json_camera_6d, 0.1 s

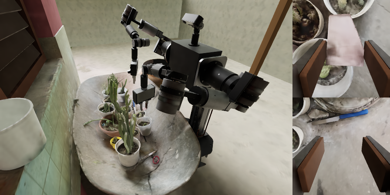R -95 -133 1157, -5 84 54, 3 -54 84, 36. L -17 72 997, -2 77 63, 83 -34 44, 34. Camera 791, 0 -83 -56
{"right": {"position": [-0.095, -0.133, 1.157], "rotation": [-0.998, -0.060, 0.001, 0.033, -0.543, 0.839], "gripper": 0.036}, "left": {"position": [-0.017, 0.072, 0.997], "rotation": [-0.556, -0.534, 0.638, 0.831, -0.339, 0.440], "gripper": 0.034}}

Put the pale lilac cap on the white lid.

{"right": {"position": [-0.106, -0.164, 1.196], "rotation": [-0.934, -0.202, 0.296, 0.358, -0.524, 0.773], "gripper": 0.037}, "left": {"position": [-0.043, 0.044, 1.044], "rotation": [-0.558, -0.586, 0.587, 0.827, -0.342, 0.445], "gripper": 0.031}}
